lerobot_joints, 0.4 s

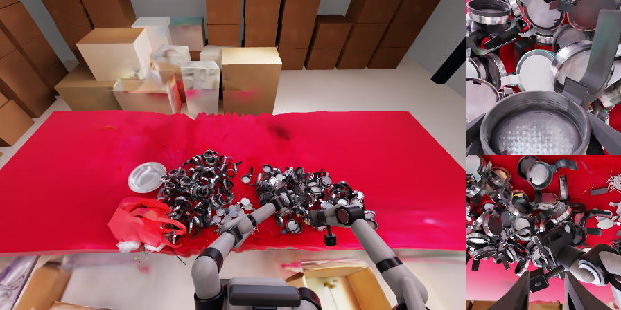R joints -126 77 -107 -105 -61 -62 -11, 320 -277 397, 34 7 -94, -19 98 0, 27. L joints -35 -19 -51 -64 3 49 -8, 547 -234 179, 53 -47 -71, -83 -48 -30, 72. Camera -41 77 1265, 64 3 -77, 4 -100 0
{"right_j1.pos": -126.0, "right_j2.pos": 76.5, "right_j3.pos": -107.4, "right_j4.pos": -105.4, "right_j5.pos": -60.8, "right_j6.pos": -61.5, "right_j7.pos": -11.1, "right_grip.pos": 30, "left_j1.pos": -35.3, "left_j2.pos": -19.2, "left_j3.pos": -50.8, "left_j4.pos": -64.0, "left_j5.pos": 2.5, "left_j6.pos": 49.4, "left_j7.pos": -7.8, "left_grip.pos": 80}

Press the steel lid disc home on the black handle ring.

{"right_j1.pos": -126.0, "right_j2.pos": 76.5, "right_j3.pos": -107.4, "right_j4.pos": -105.4, "right_j5.pos": -60.8, "right_j6.pos": -61.5, "right_j7.pos": -11.1, "right_grip.pos": 32, "left_j1.pos": -34.9, "left_j2.pos": -20.3, "left_j3.pos": -50.6, "left_j4.pos": -60.9, "left_j5.pos": 1.0, "left_j6.pos": 46.9, "left_j7.pos": -8.4, "left_grip.pos": 34}
